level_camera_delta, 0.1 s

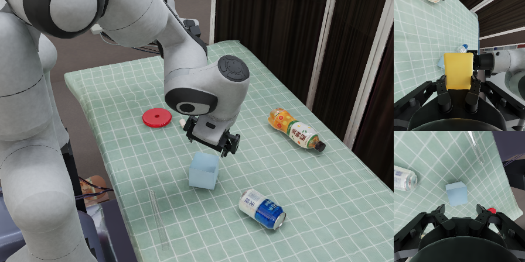R 30 773 883, -14 93 33, -90 -26 36, 85. L -29 668 991, 30 64 -71, 15 -76 -63, 55. Camera 901, 0 63 77, 100 0 0

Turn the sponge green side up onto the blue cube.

R503461500535509520501 L509442474475509477485
